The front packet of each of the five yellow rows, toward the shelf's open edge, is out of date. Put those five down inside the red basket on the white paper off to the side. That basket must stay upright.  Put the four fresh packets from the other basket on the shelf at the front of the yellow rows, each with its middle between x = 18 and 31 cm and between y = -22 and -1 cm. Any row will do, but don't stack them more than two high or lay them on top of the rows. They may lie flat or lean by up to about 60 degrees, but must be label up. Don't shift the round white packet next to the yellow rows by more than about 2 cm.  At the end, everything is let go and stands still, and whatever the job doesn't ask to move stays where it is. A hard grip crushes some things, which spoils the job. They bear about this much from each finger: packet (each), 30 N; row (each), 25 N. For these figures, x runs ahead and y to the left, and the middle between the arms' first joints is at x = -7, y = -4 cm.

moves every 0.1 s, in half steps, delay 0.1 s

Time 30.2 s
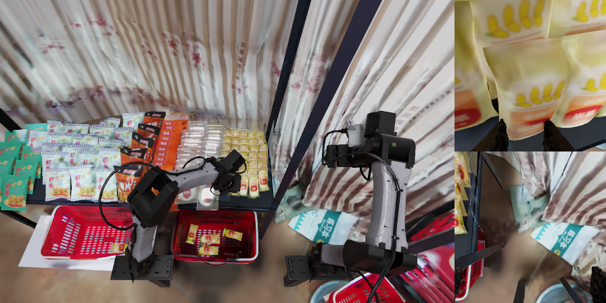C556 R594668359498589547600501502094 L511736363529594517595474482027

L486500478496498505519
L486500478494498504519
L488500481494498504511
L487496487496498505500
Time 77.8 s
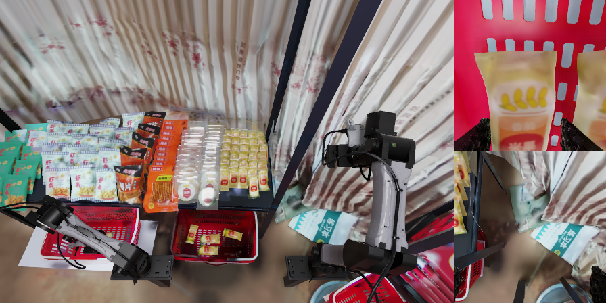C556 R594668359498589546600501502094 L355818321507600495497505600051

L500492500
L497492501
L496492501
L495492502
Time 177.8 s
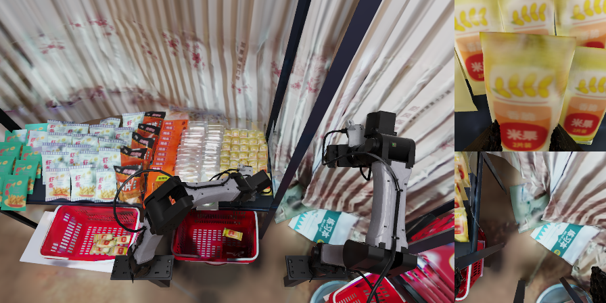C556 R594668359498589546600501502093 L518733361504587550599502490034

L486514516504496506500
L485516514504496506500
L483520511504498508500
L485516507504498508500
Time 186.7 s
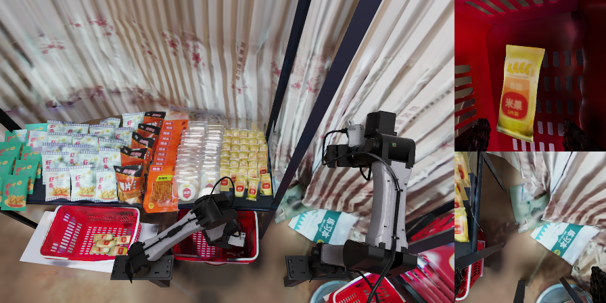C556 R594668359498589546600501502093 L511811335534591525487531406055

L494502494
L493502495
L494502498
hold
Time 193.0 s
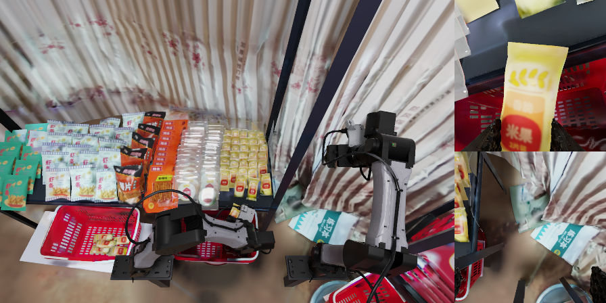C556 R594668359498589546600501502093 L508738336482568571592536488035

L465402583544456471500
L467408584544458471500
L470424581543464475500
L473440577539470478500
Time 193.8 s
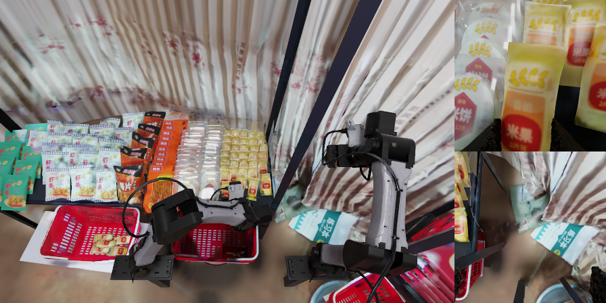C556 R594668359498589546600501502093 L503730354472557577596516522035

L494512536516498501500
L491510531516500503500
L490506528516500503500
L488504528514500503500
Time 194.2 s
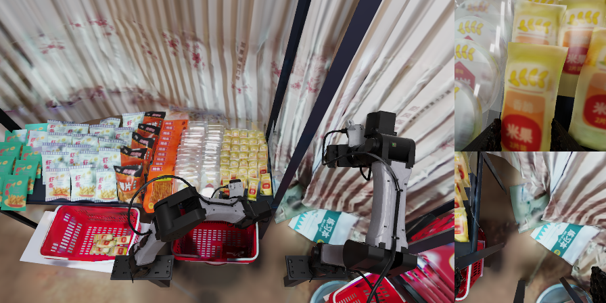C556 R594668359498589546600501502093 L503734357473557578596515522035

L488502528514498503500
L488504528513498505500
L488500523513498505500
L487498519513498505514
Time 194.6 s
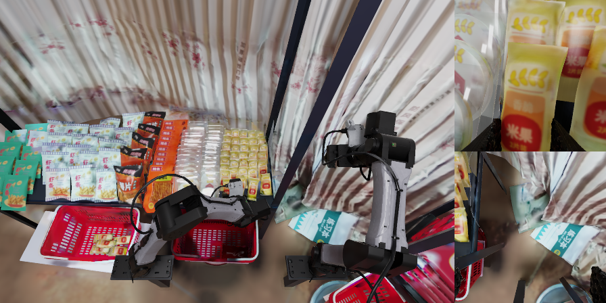C556 R594668359498589546600501502093 L504736359473557578596515522035

L488494517513498505513
L486494516513496505508
L485492514513496505500
L485490514513496505500
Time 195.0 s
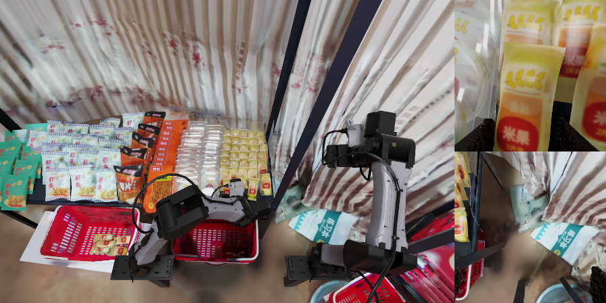C556 R594668359498589546600501502093 L504737360473556578596515522047

L485490512511498504500
L490492509509498503500
L496492505
L501494503
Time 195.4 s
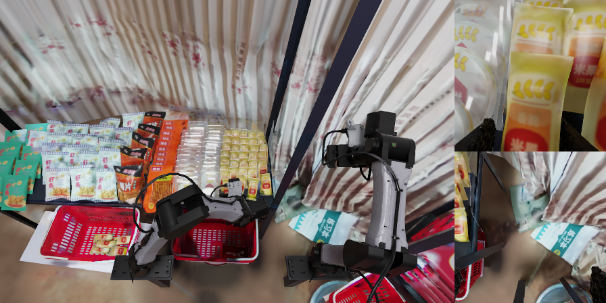C556 R594668359498589546600501502093 L502736361471552581596516524047

hold
hold
hold
hold
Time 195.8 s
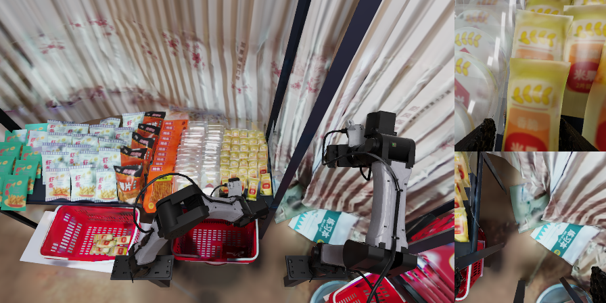C556 R594668359498589546600501502093 L502735361471551581596516524047

L503484486
L503466473
L504436453
L507406437
L516376429
L513360431
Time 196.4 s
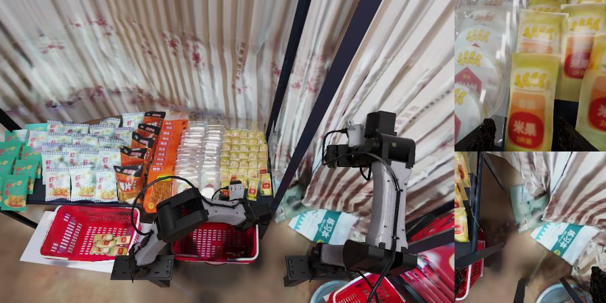C556 R594668359498589546600501502093 L505728354472551581596516523047

L503372437
L490392444497496503500
L476426460496494505500
L473450474494494504500
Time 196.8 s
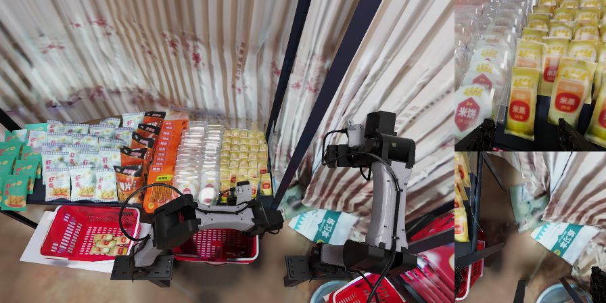C556 R594668359498589546600501502093 L509714347473550582596514523047

L474464483495496502500
L482468485
L486468487
L487468487
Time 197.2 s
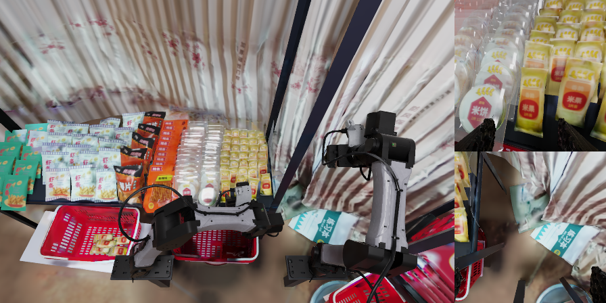C556 R594668359498589546600501502093 L507713347471550582596516524047

L489474490
L493484491
L496498492
L498504493
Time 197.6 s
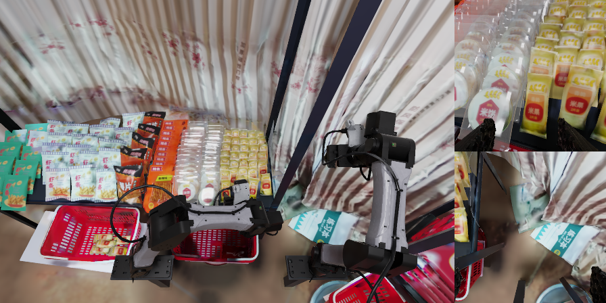C556 R594668359498589546600501502093 L506709346471551581596515525047

L501504496
L503504499
hold
hold
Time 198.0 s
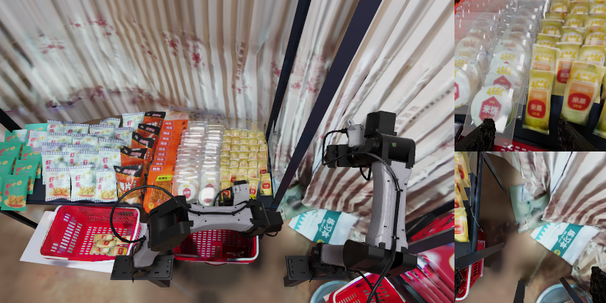C556 R594668359498589546600501502093 L506709345471552581596516524047

hold
hold
hold
hold
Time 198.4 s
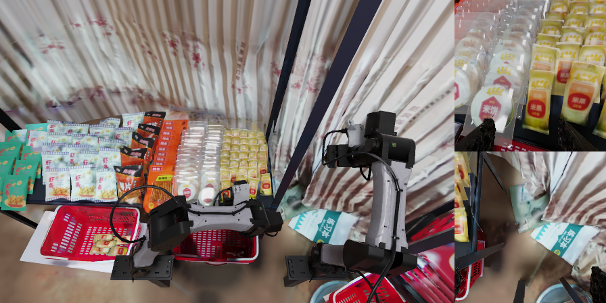C556 R594668359498589546600501502093 L506709345471552581596515524047

hold
hold
hold
hold
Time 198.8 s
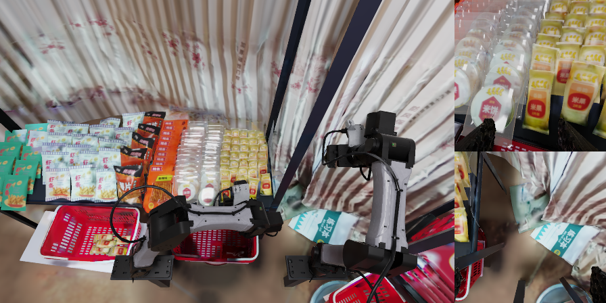C556 R594668359498589546600501502093 L506709345471552581596515524047

hold
hold
hold
hold
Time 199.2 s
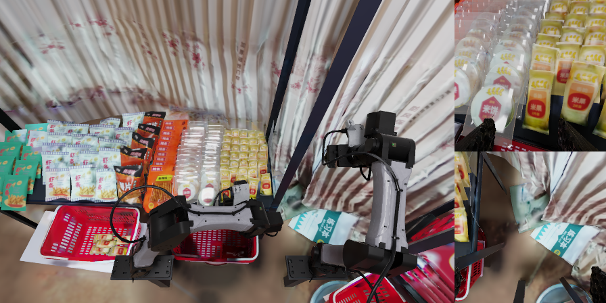C556 R594668359498589546600501502093 L506709345471552581596515524047

done
